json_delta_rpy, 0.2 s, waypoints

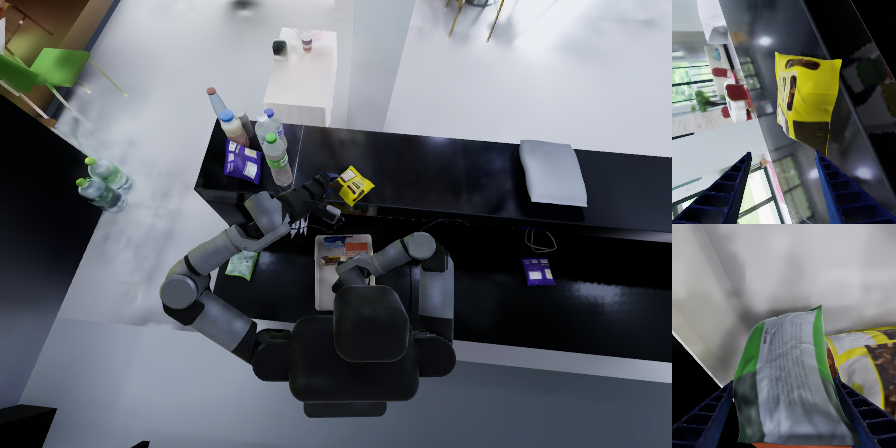R 320 -57 103, 30 -16 -94, 20 97 -11, 87. L 500 46 488, 59 -63 -50, -35 36 -86, 61. Camera 54 54 1281, 36 -2 -93, -1 -100 1

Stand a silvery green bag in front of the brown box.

{"right": {"position": {"x": 2.0, "y": 0.0, "z": -4.0}, "rotation": {"roll": 0.1, "pitch": 0.2, "yaw": 0.3}, "grip": 0.78}, "left": {"position": {"x": 0.7, "y": -0.7, "z": 0.7}}}
